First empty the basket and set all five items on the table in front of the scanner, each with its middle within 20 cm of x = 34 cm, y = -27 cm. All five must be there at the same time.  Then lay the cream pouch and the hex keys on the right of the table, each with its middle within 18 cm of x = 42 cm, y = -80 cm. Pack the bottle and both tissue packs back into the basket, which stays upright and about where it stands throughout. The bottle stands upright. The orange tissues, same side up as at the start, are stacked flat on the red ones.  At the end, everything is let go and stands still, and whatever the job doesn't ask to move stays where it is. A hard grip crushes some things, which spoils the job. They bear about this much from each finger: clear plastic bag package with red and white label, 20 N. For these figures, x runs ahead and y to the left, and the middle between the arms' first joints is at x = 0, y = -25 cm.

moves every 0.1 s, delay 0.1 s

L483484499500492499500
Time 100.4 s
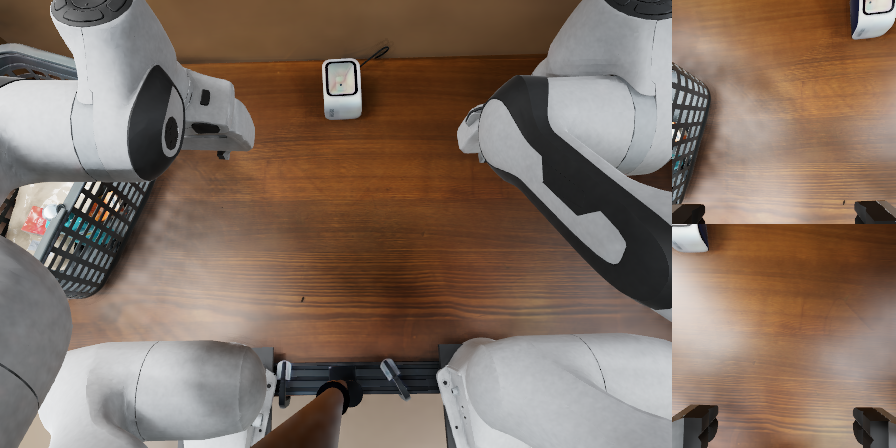C571 R568648327500600497600500504078e572560214 L445645327497600502600503498078e448561210

L466468498500483499500
L456457497499480499500
L461460497498481499500
L462467499498482499500
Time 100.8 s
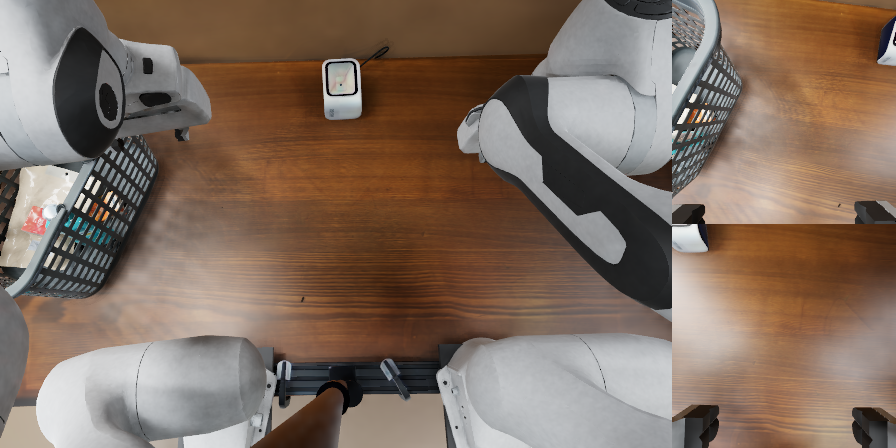C571 R568648327500600497600500504078e572560214 L430630325499600501597501526078e451561208

L458468499499481499500
L461477498499483499500
L467485499499485500500
L468492500499484500500
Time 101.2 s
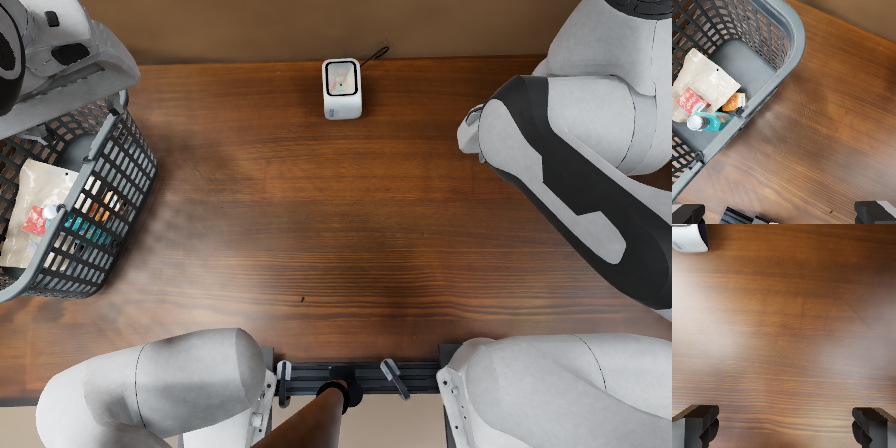C571 R568648327500600497600500504078e572560214 L414620325500600500586500550078e453560212

L466493500499482500500
L465496498499483500500
L466499499500484501500
L466500499500483500500
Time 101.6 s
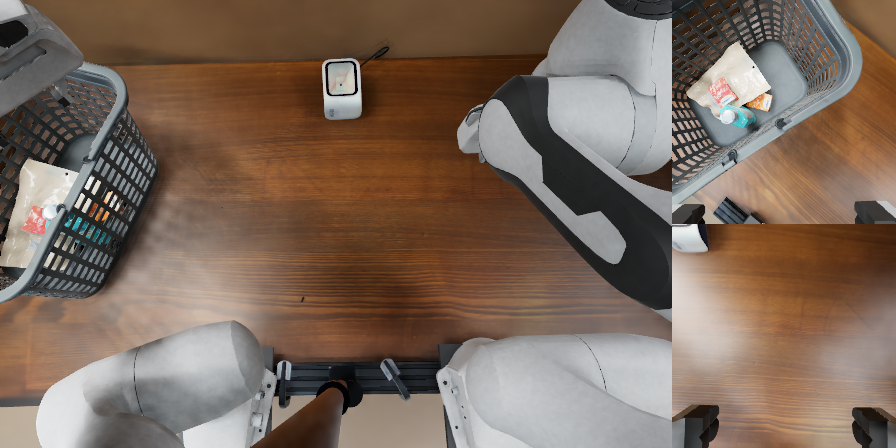C571 R568648327500600497600500504078e572560214 L397618324500600500568500574078e453557218

L465500499500483500500
L465499500499483500500
L468499501500485501500
L480500501500491500500
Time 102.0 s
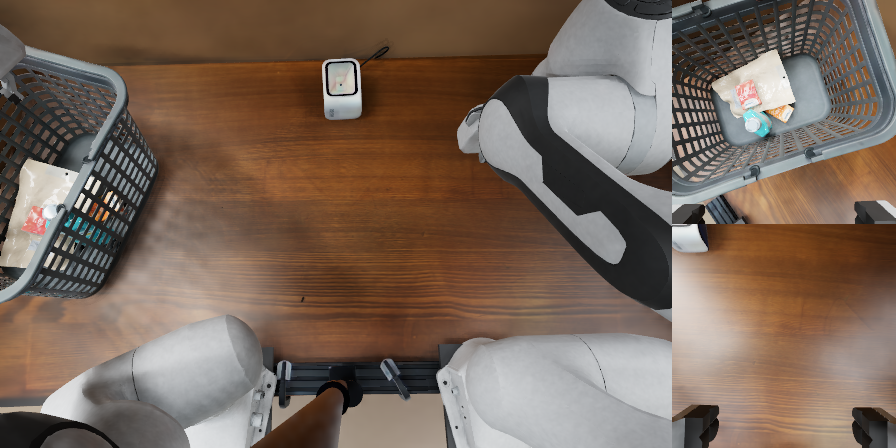C571 R568648327500600497600500504078e572560214 L385618323500600500550500587078e452556223

L484500500500493500500
L484500499500491500500
L481499500500492500500
L485500500499494500500
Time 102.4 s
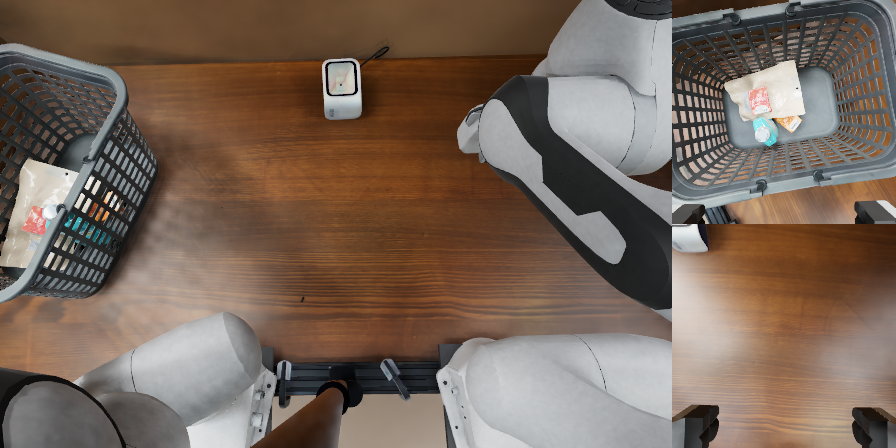C571 R568648327500600497600500504078e572560214 L378618323500600500539500592078e451555227

L491500501500496500500
L493500500500497500500
L493500500500496500500
L492500501500496500500
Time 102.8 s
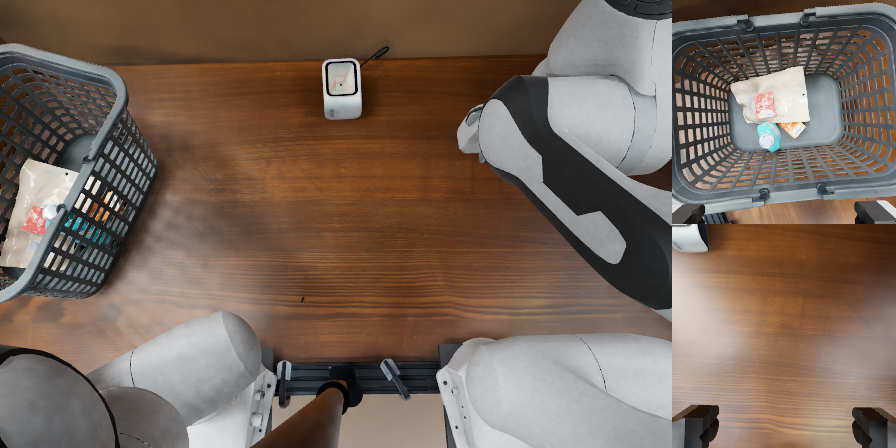C571 R568648327500600497600500504078e572560214 L375618322500600500534500594078e450554229

L492500501500497500500
L492500500500497500500
L493499500500497500500
L496500501
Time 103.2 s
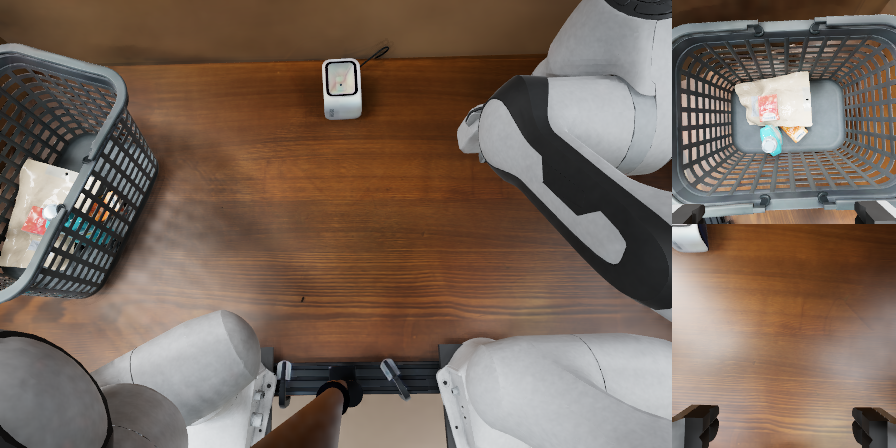C571 R568648327500600497600500504078e572560214 L372618322500600500529500596078e449554231

hold
hold
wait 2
L500514496
L500529493
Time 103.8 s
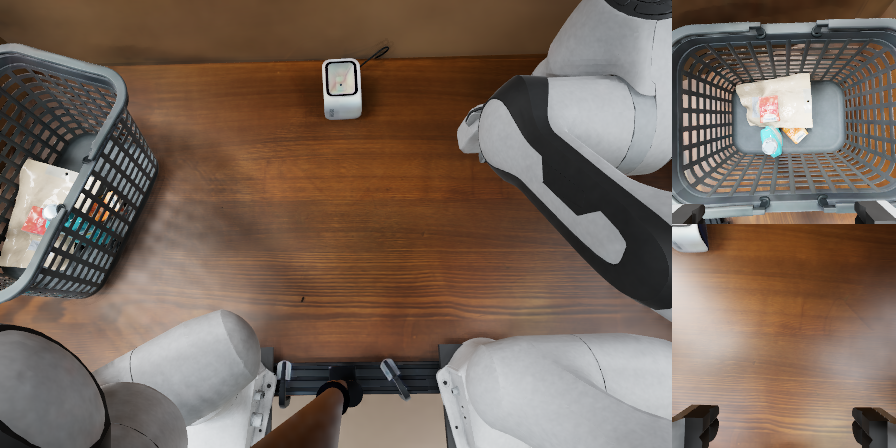C571 R568648327500600497600500504078e572560214 L371619322500600500529500596078e449554231

L500538490
L500535490
L500532490
L500533490
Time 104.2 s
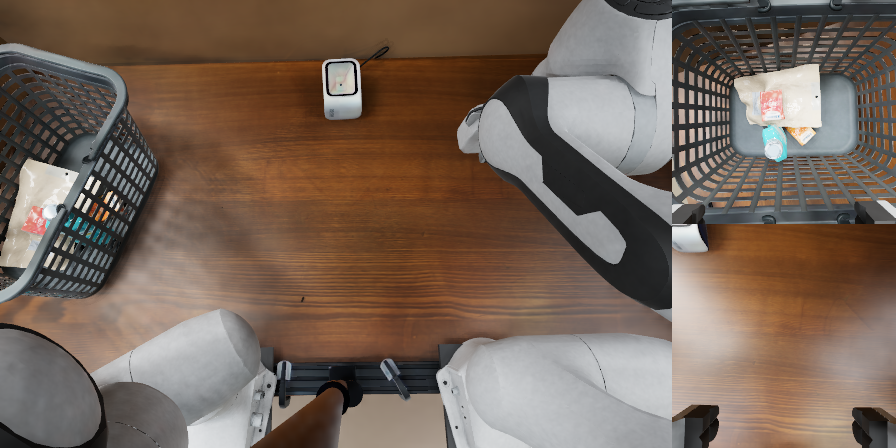C571 R568648327500600497600500504078e572560214 L372635318501600500529500596078e448554231

L500534492
L499534494
L499534495
L499520496
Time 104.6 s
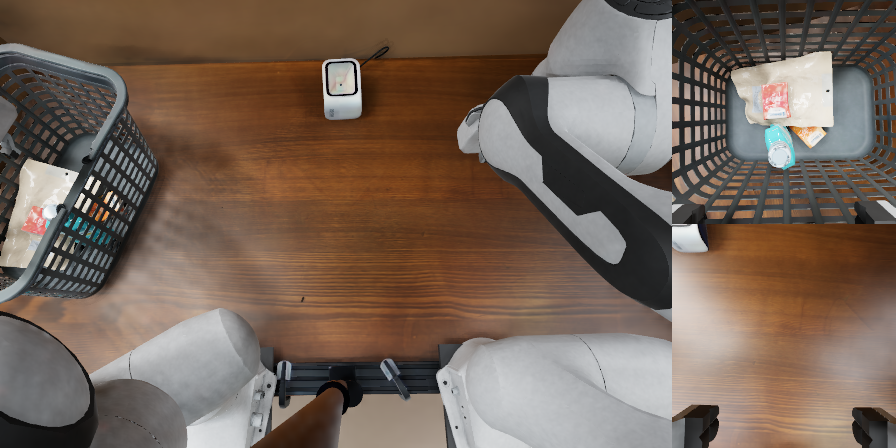C571 R568648327500600497600500504078e572560214 L372649315501600500529500596078e447554233

L500516498
L500515499
L500521499
L499518500
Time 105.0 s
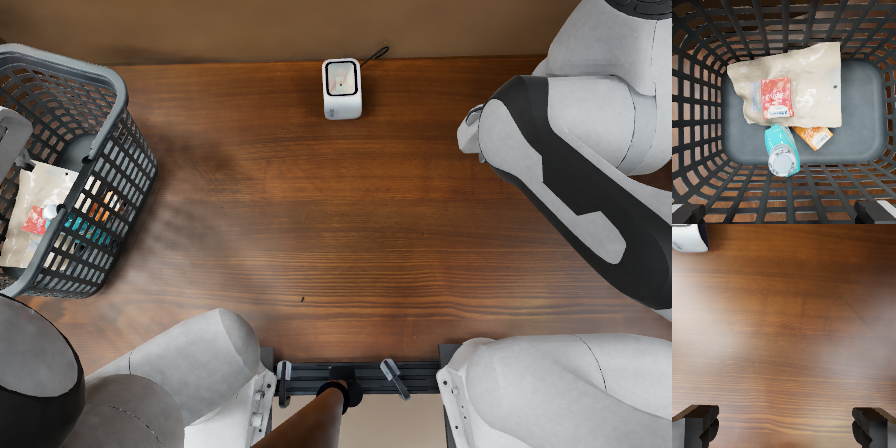C571 R568648327500600497600500504078e572560214 L372657314501600500529500596078e445554235

L499511500
L500509500
L500508500
L500507500
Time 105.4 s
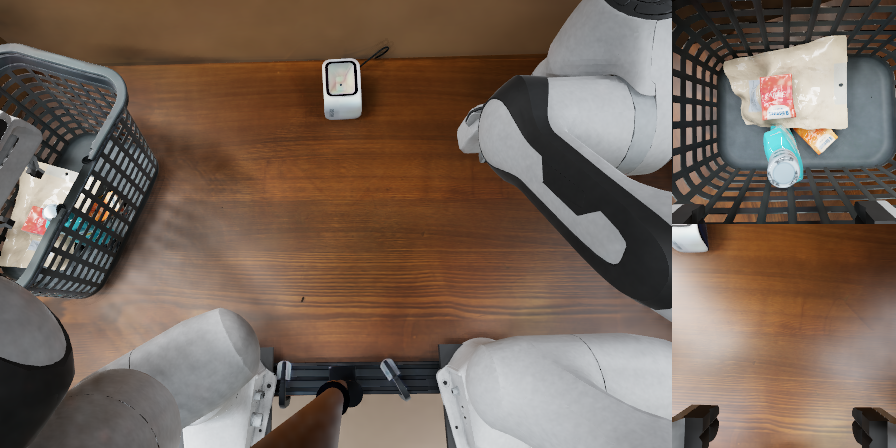C571 R568648327500600497600500504078e572560214 L372661314500600500529500596078e443553238

L500507500
L500507500
L501508501
L501504501
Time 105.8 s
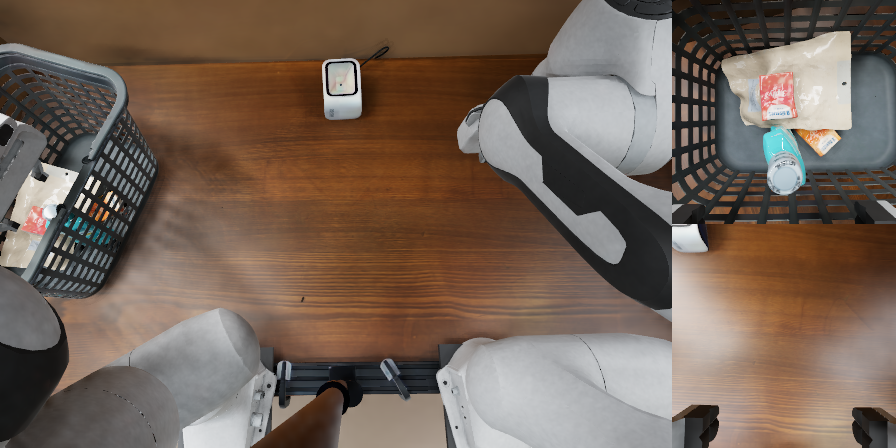C571 R568648327500600497600500504078e572560214 L371664314500600499529500596078e442553239

hold
hold
hold
L500513501
L501524501
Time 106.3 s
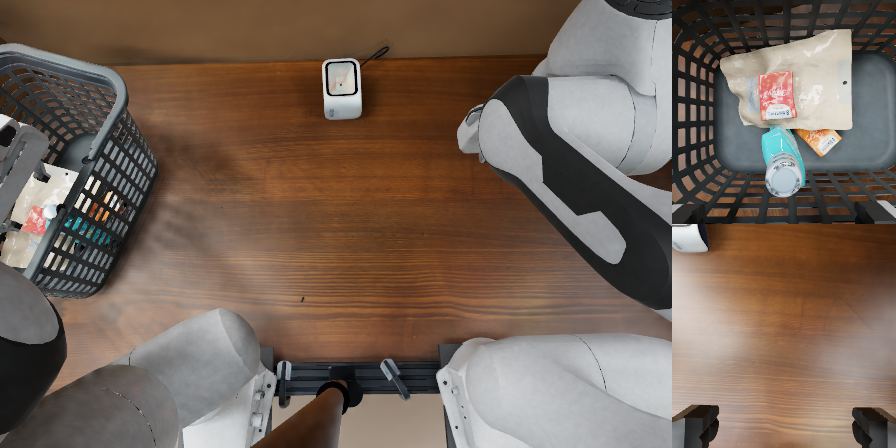C571 R568648327500600497600500504078e572560214 L372665314500600500529500596078e441553241

L501530500
L500522501
L499512501
L500511500
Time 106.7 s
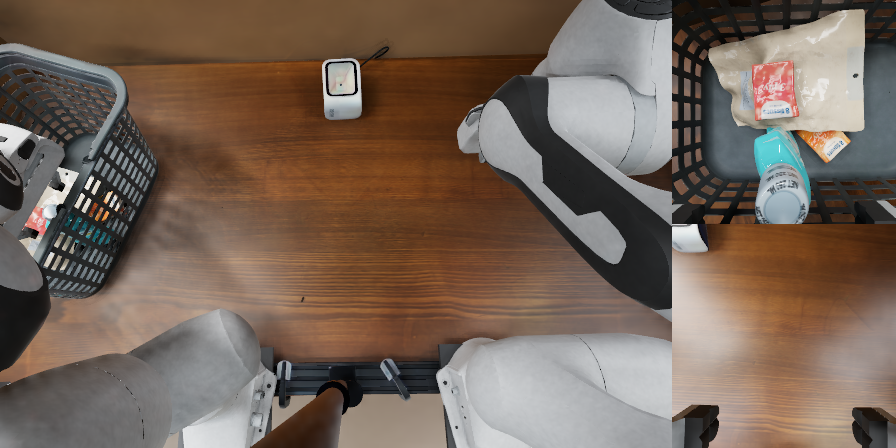C571 R568648327500600497600500504078e572560214 L372674314500600500529500596078e438554247

L501511500
L501510500
L500508501
L500507501
